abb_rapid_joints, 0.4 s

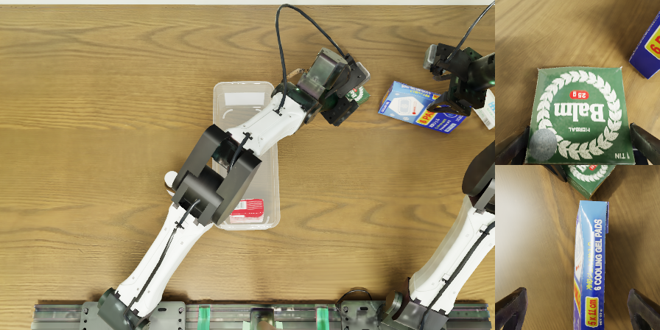R joints -22 132 125 -83 -25 -96, 438 -357 141, 14 39 -91, 95 -31 1, 70. L joints -39 150 119 -13 14 10, 485 -195 30, 39 -62 -69, -83 -55 3, 64. Camera 30 35 893, 32 -1 -95, 0 -100 1
T_ROB_R: MoveAbsJ [-22.2,132.0,124.9,-83.4,-24.8,-96.0], vmax, fine, tool0;
T_ROB_R: g_MoveTo 70.0;
T_ROB_L: MoveAbsJ [-39.1,149.5,118.5,-13.0,14.0,10.0], vmax, fine, tool0;
T_ROB_L: g_MoveTo 64.0;

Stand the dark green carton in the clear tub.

T_ROB_R: g_MoveTo 69.6;
T_ROB_L: MoveAbsJ [-39.0,144.2,124.9,-20.7,14.4,10.2], vmax, fine, tool0;
T_ROB_L: g_MoveTo 61.9;
